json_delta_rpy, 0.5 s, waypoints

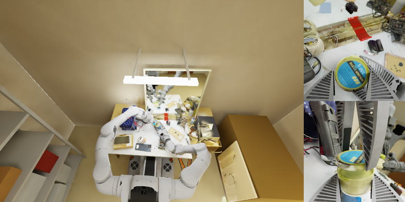R 647 -60 57, 87 43 -23, 49 -73 47, 68. L 642 -31 107, 27 -39 -88, -41 -88 26, 73. Camera -96 -50 1313, 65 4 -76, 5 -100 -1

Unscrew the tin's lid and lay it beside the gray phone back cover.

{"right": {"position": {"x": 0.1, "y": -0.1, "z": 0.0}, "rotation": {"roll": 0.0, "pitch": 0.0, "yaw": -0.1}, "grip": 0.23}, "left": {"position": {"x": -2.3, "y": 0.3, "z": 1.5}, "rotation": {"roll": 0.0, "pitch": 0.3, "yaw": -0.3}, "grip": 0.27}}
